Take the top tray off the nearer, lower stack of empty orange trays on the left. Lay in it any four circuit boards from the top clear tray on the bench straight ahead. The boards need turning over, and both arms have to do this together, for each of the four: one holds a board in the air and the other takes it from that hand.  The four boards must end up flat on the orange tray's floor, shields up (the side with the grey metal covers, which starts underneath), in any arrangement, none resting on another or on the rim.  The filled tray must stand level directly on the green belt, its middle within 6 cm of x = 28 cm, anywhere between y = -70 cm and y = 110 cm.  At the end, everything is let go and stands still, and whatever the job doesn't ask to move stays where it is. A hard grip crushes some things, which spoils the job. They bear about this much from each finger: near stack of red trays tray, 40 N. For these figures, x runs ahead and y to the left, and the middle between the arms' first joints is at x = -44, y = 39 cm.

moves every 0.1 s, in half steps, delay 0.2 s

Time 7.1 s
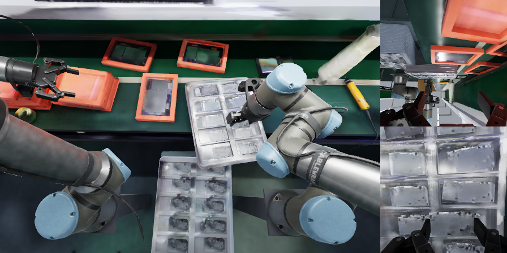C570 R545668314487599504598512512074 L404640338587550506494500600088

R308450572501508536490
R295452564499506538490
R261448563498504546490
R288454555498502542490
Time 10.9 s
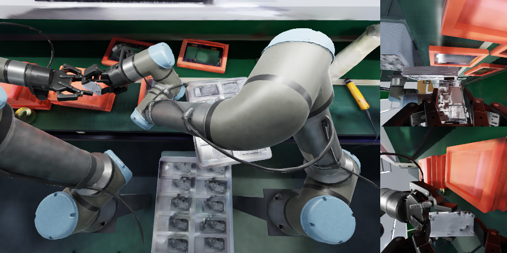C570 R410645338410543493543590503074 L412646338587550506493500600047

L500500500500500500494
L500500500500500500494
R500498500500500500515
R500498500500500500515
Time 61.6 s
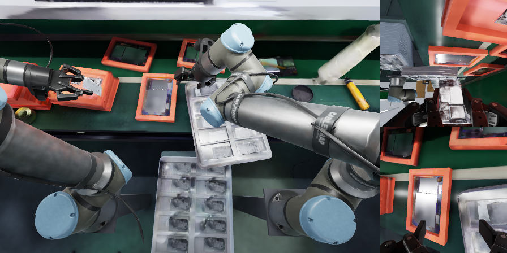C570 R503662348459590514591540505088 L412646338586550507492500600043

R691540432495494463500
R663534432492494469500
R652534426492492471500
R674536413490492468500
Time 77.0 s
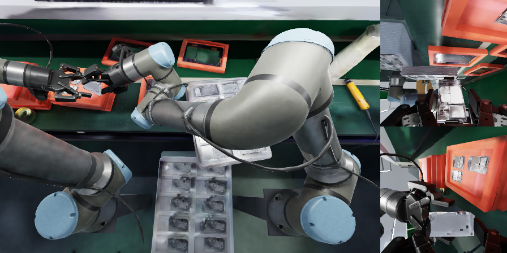C570 R410645338410543492543590503074 L412646338587550507492499600063

hold
L500500500500500500474
L500500500500500500474
L500500500500500500475
L500500500500500500490
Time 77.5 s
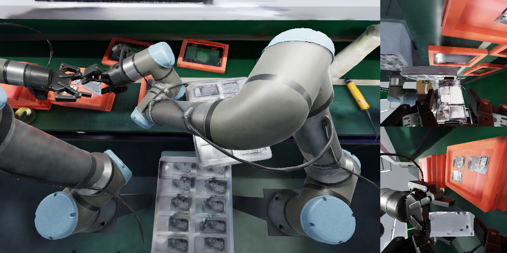C570 R410645338410543492543590503074 L412646338587550507492499600055

L500500500500500500494
L500500500500500500494
R500500500500500500515 L500500500500500500494
R500500500500500500515
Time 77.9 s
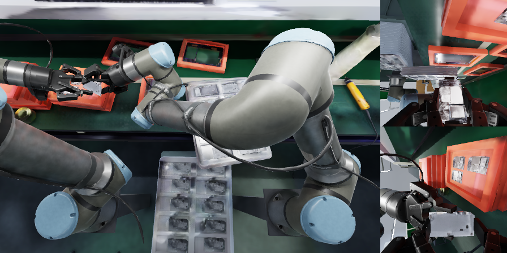C570 R410645338410543492543590503074 L412646338587550507492500600043

R500500500500500500515
R500500500500500500505
hold
hold
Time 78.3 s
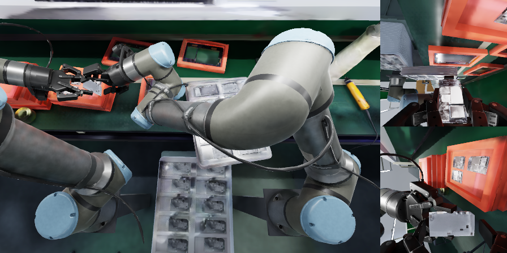C570 R410645338410543492543590503088 L412646338587550507492500600043

R510498501500502498500
R538488503501504492500
R580478505502506484500
R627470504503508476500
R667472493504510470500
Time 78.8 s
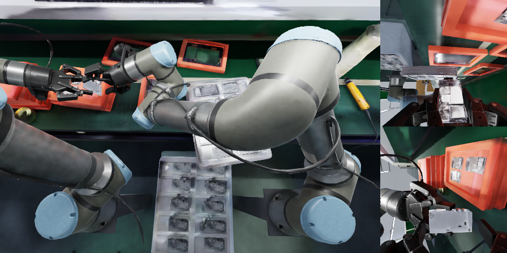C570 R414643338411545493545589503088 L412646338587550507492500600043

R701480478503510466500
R726494461501508464500
R738510445501508464500
R738528430501506464500
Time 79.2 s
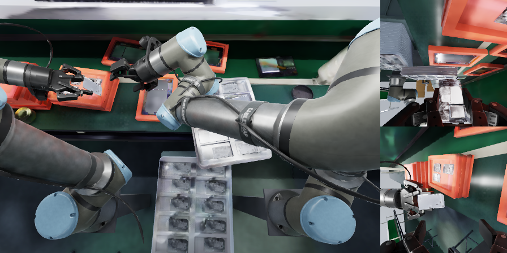C570 R440639337419559499559581502088 L412646338587550507492500600043

R725540424499504467500
R696546427498502471500
R652542439497502477500
R597530459498502486500
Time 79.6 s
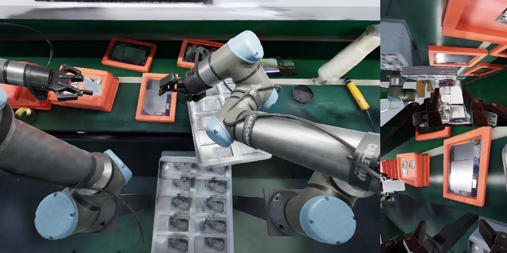C570 R487643324436577501577564499088 L412646338587550507492500600043

R543514482499500494500
R511506495
hold
hold
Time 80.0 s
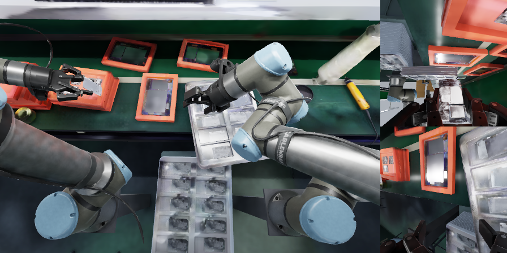C570 R503648317442582501582558498088 L412646338587550507492500600043

hold
L495504503501500508490
L493508505502500514490
L489516507504500529490
L487520508507502537490
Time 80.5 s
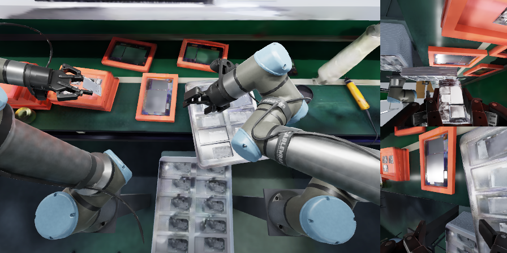C570 R503648317442582501582558499088 L412646339585552507492499600043

L484524510508502544490
L484522510508502544490
L482524510506500543490
L482522510506500543490
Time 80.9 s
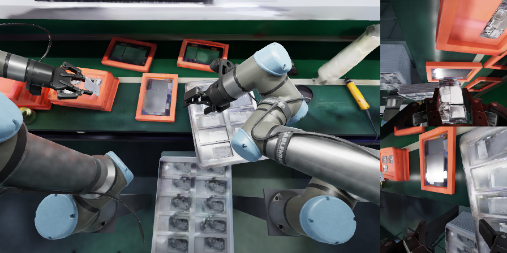C570 R503648317442582501582558499088 L409649340573567509494494600043

L482522510506500543490
L484520510506500543490
L482520510506500543490
L482522510506500543490
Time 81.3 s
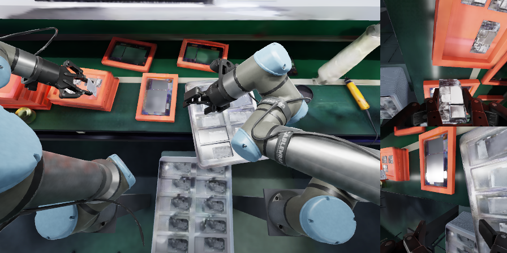C570 R503648317443582501582558499088 L406654342549586512497488599043

L482522510506500545490
L482520510506498545490
L482518510504498543490
L482518510504498543490
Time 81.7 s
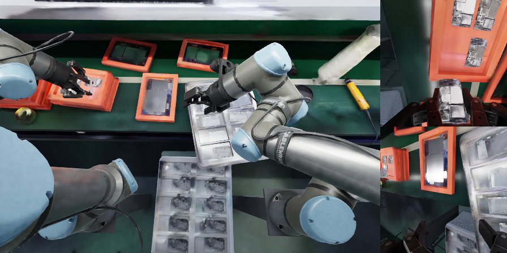C570 R503648317443582501582558499088 L403657344527595515500484599043

L482520510502498543490
L482520510502498545490
L482520510502498543490
L485518508500498542490
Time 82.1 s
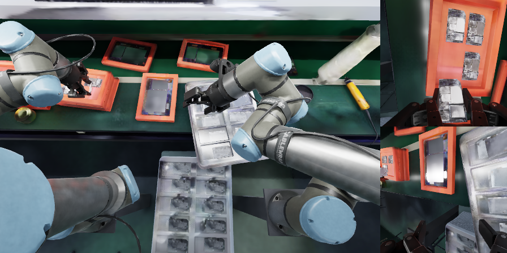C570 R503648317443582501582558499088 L399661346496598519504482598043

L485516508501498538490
L485514508499498536490
L487514506500500532490
L489514505498500530490
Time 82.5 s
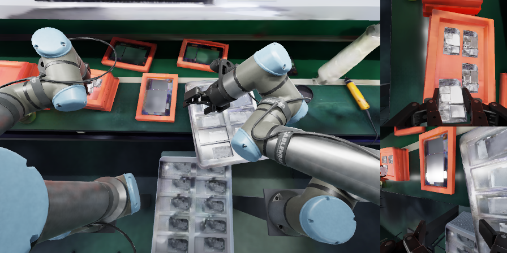C570 R503648317443582501582558499088 L396663348470593519508482598043

L489512505498500528490
L489510505498500526490
L489510505499500524490
L492510503497500522490
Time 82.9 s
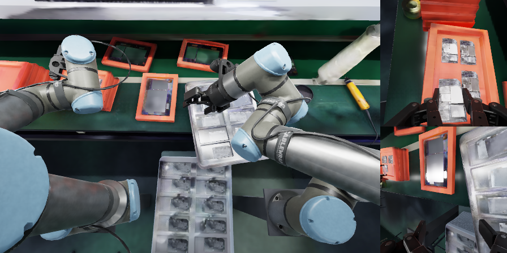C570 R503648317443582501582557499088 L393665349453586519511485598043

L494508503497498520490
L493506505497500518490
L493504505497500518490
L493506505498500516490
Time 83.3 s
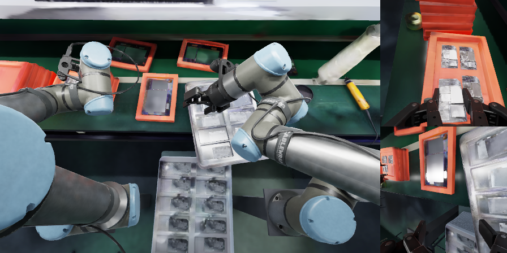C570 R503648317443582501582557499088 L392666350441579517512488598043

L495506503498500514490
L495504505498500512490
L497504504499500508490
L497502504499500508490
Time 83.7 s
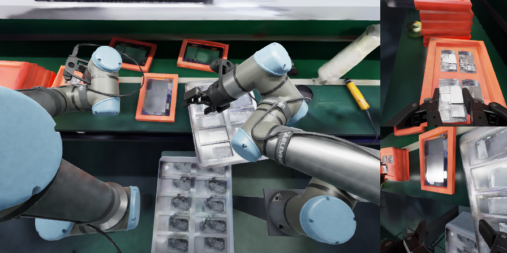C570 R503648317443582501582557499088 L391667350434573517514490599043

L498504502499500508490
L496504501498500512490
L495504503498500512490
L495504503498500512490
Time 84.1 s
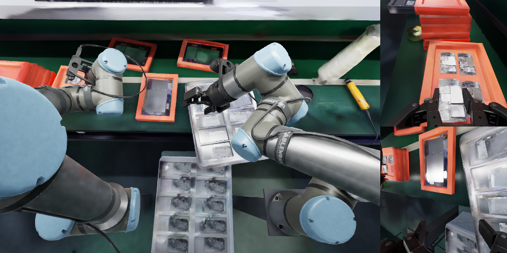C570 R503648317443582501582557499088 L390667351430570516514492599043

L495504503497500510490
L495504503497500510490
L495502503496502512490
L497504504498502512490
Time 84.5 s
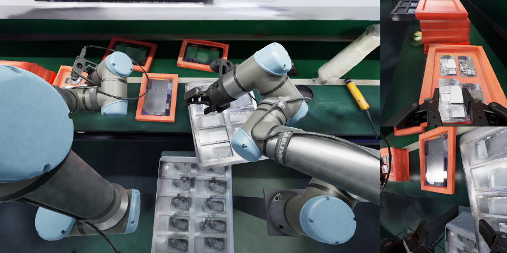C570 R503648317443582501582557499088 L389668351425565515515494599043

L495502503498502512490
L498504502497500510490
L498502502497500508490
hold
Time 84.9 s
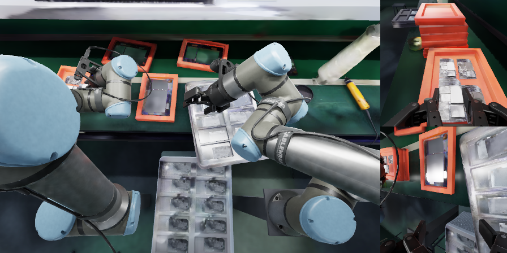C570 R503648317443582501582557499088 L389668352421560515516496599043

hold
hold
hold
L500506500
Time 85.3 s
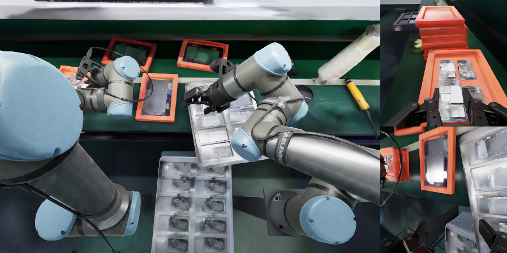C570 R503648317443582501582557499088 L388668352419557514516497599043

L500512500
L500518498
L501524496500498500490
L501522496
L500518498
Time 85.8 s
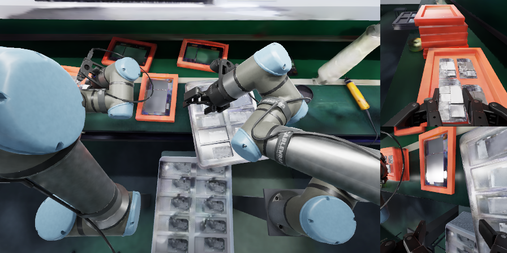C570 R503648317443582501582557499088 L388670352419557514516497599043

L498508500
L498506500
L498502500500500500514
L498502498500500500507
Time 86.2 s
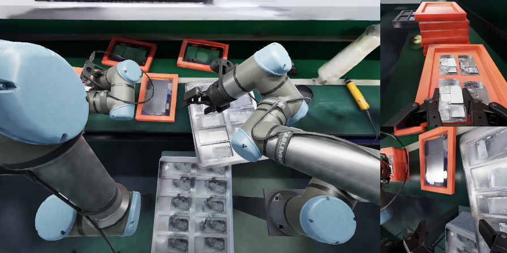C570 R503648317443582501582557499088 L388673352419557514515497599043

L498496498500500500507
L500492498
L498482500
L498474500
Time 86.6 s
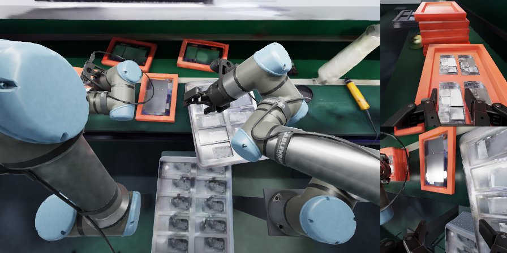C570 R503648317443582501582557499088 L388673352419557514515497599050

L491474495
L485480490
L478490483
L476494481
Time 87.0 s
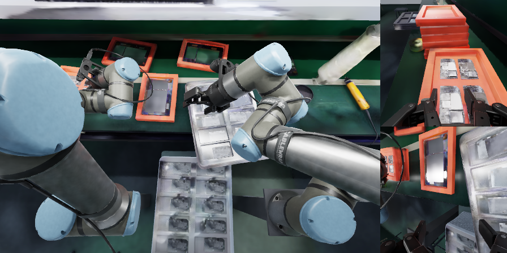C570 R503648317443582501582557499088 L388669351419557514515497599050

L482498485
L484496488
L484496488
L484496488
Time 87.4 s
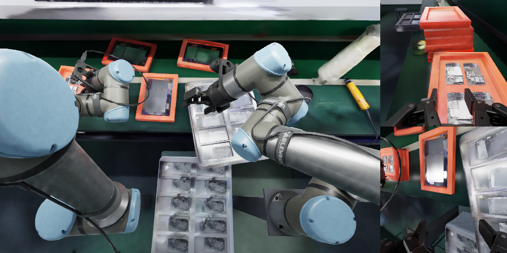C570 R503648317443582501582557499088 L384668348419557514515497599050

L484496488
L486496488
L484496486
L489498492
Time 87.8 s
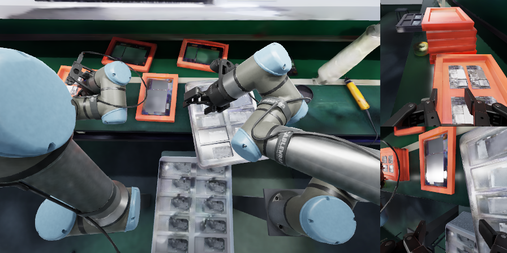C570 R503648317443582501582557499088 L381668346419557514515497599050

L489494492500500500484
L491492493500500500484
L489492490500500500484
L491494493
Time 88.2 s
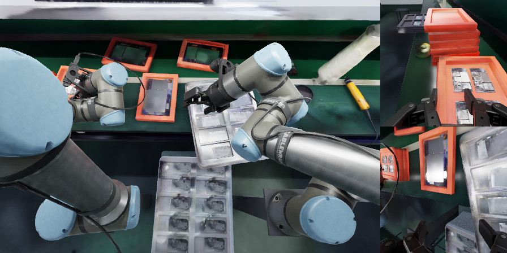C570 R503648317443582501582557499088 L379667344419557514515498599042

L493494495
L489486492
L485478490
L486478488
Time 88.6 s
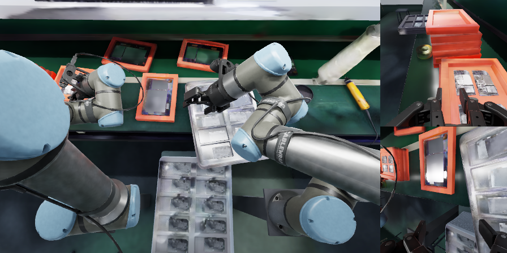C570 R503648317443582501582557499088 L378666343419557514515498599033

L489484490
L495492495
L496496497
hold
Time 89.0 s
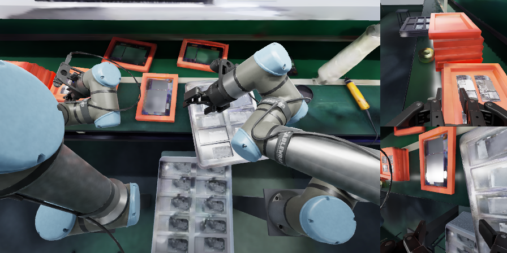C570 R503648317443582501582557499088 L375663341419557514515498599033

hold
L500504500
L500510500
L500522500
L498530498
L498532498
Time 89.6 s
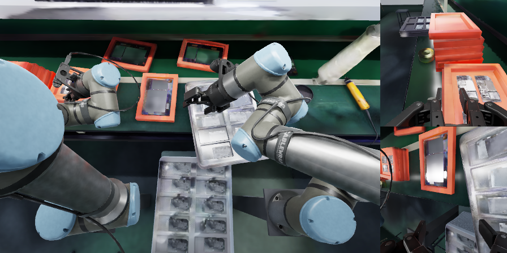C570 R503648317443582501582557499088 L375663341419557514515497599033

L498530498
L500520500
L500518498
L500518498
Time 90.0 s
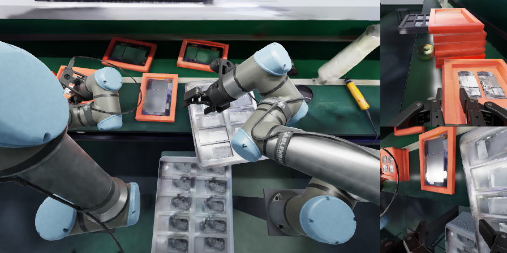C570 R503648317443582501582557499088 L375668341419557514515497599033

L500518498
L500518500
L500516500
L500514500
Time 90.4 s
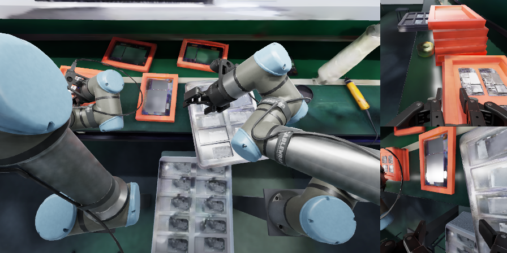C570 R503648317443582501582557499088 L375671341419557514515497599033

L500508500
L500506498
L500506498500500500479
L500504498500500500479
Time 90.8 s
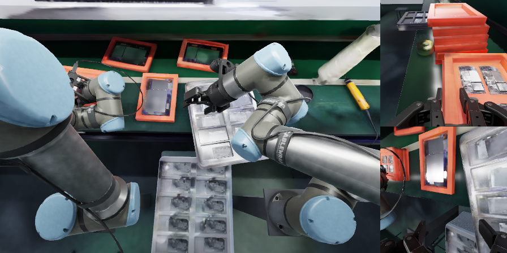C570 R503648317443582501582557499088 L375673341419557514515497599033

L500502500500500500480
L500502500500500500492
L500502500500500500493
L500500500500500500493
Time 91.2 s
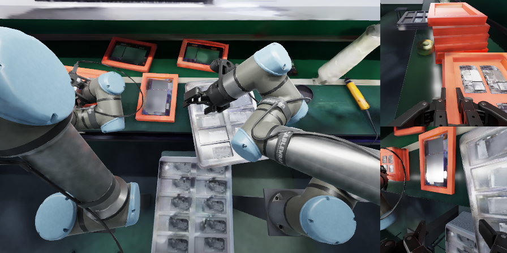C570 R503648317443582501582557499088 L375674341419557514515497599020

L500498500
L500496500
L500490500
L500484500
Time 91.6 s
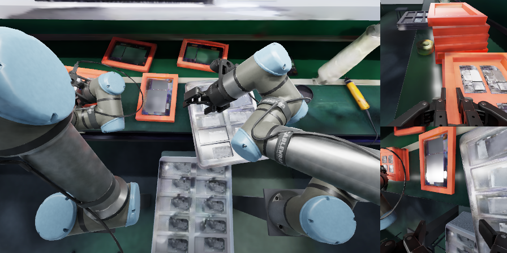C570 R503648317443582501582557499088 L375674341419557514515497599020

L500476500
L500474502
L500476502
L500480502
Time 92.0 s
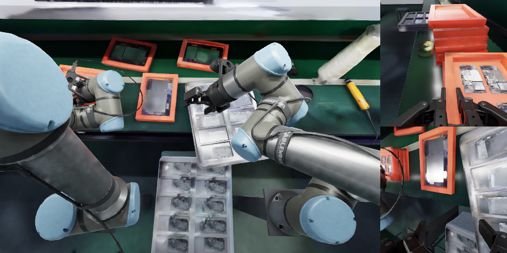C570 R503648317443582501582557499088 L375671341419557514515498599020

L500488500
L500494502
hold
hold
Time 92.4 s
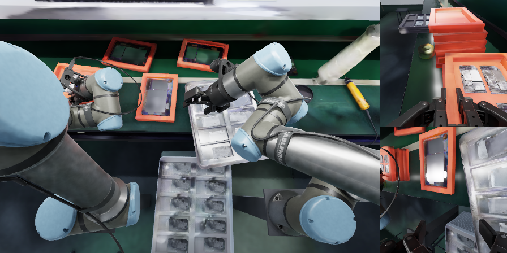C570 R503648317443582501582557499088 L375668341419557514515498599020

L500498516
L496498554500502500490
L493498604498504500490
L492500646496506501490
L493502669496508501490
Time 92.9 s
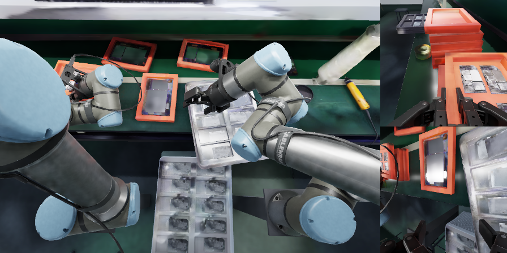C570 R503648317443582501582557499088 L375668344419557514515497599020

L494506673498508502490
L496506659498508500490
L500506629498506500490
L500504583
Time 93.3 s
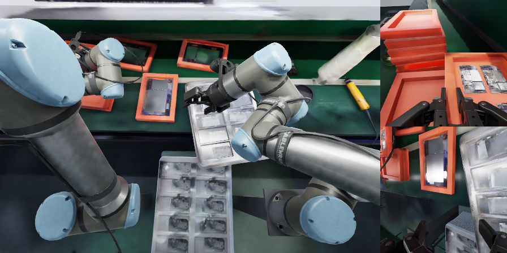C570 R503648317443582501582557499088 L373668376420557517520499598020

L501504538
L501502510
hold
hold
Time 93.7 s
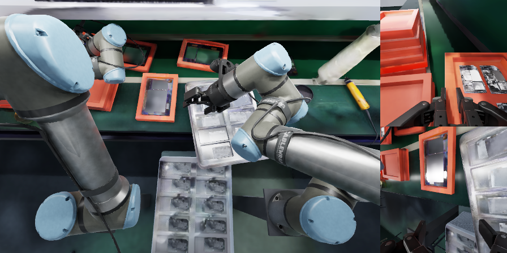C570 R503648317443582501582557499088 L373669390420558518522500597020

hold
L498500502
L492500503500496500490
L483500508500492500490
L472500510500488500490
L470502512500486500490
L470504512500486500490
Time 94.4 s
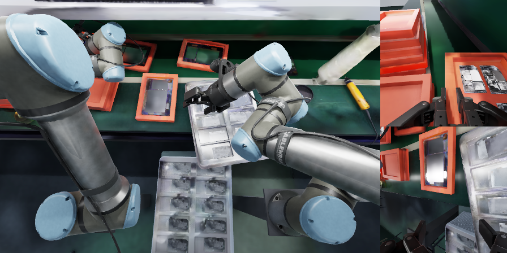C570 R503648317443582501582557499088 L372669391420558516520500598020

L472510512500486500490
L472516510500488500490
L474522511500488500490
L475522509500490500490
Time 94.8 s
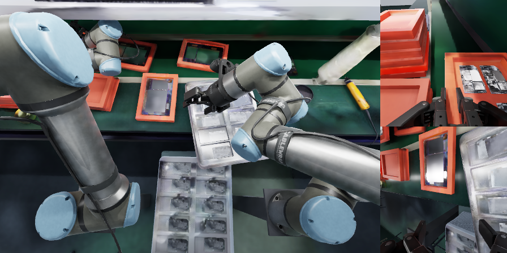C570 R503648317443582501582557499088 L367670393419558509511500599020

L475522509500490500490
L475520509500490500490
L476520511500488502490
L476520511500488502490
